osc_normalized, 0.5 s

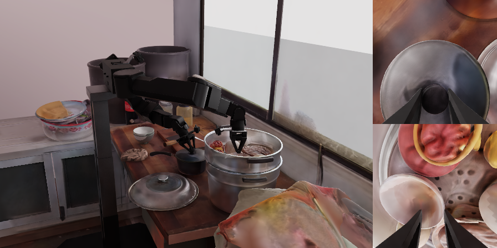R 419 -468 276, -8 -25 -96, 36 90 -27, 30. L 361 -74 127, 35 -40 -85, -76 -65 0, 34. Camera -326 -1710 923, 35 87 -34, 93 -37 0

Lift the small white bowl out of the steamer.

[-0.013, 0.001, -0.107, 0.010, 0.003, -0.011, 0.41, 0.000, 0.000, 0.000, 0.000, 0.000, 0.000, 0.40]
